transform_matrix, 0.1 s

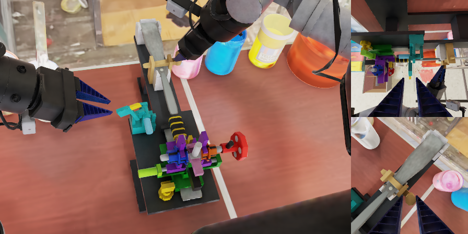R 573 -56 231, 37 34 -87, 68 -74 0, 26. L 429 146 269, -2 -80 -60, 100 -4 1, 24. Camera 38 198 856, 49 -26 -83, -28 -95 14
right matrix: 0.640 0.676 0.366 0.573 0.587 -0.737 0.335 -0.056 0.496 0.000 -0.868 0.231; gripper: 0.026
left matrix: 0.029 0.999 -0.024 0.429 0.596 -0.036 -0.802 0.146 -0.802 0.009 -0.597 0.269; gripper: 0.024

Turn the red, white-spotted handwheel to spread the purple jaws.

right matrix: 0.640 0.676 0.366 0.567 0.588 -0.737 0.334 -0.061 0.496 0.001 -0.869 0.245; gripper: 0.027
left matrix: 0.028 0.999 -0.025 0.429 0.595 -0.037 -0.803 0.146 -0.803 0.008 -0.596 0.269
